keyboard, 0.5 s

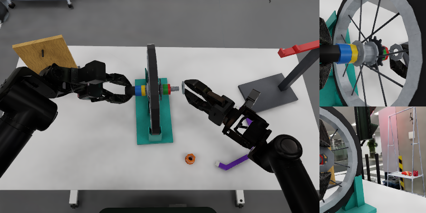R 102 698 400, -74 11 66, 2 99 -14, 41. L -82 698 382, 71 67 23, 6 27 -96, 28. Camera 861, 2 90 42, 100 -3 0

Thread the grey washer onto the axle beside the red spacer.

R> a5 f2 s1 q2 x41 L> x28
